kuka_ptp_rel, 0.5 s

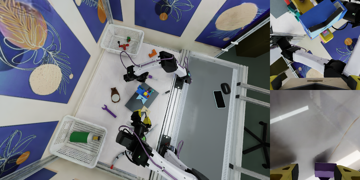R joints 24 132 101 -90 12 39, 301 -215 25, -39 -40 -83, -11 -87 47, 34. L joints -10 79 67 -55 61 -74, 248 105 235, 1 -89 -45, 77 -28 57, 67. Camera 293 115 847, 8 -22 -97, -95 -31 -1

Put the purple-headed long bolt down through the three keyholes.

R: PTP_REL {A1 0.07, A2 -0.09, A3 -0.07, A4 0.24, A5 -0.03, A6 0.11}
R: GRIP(33.8)
L: GRIP(25.9)
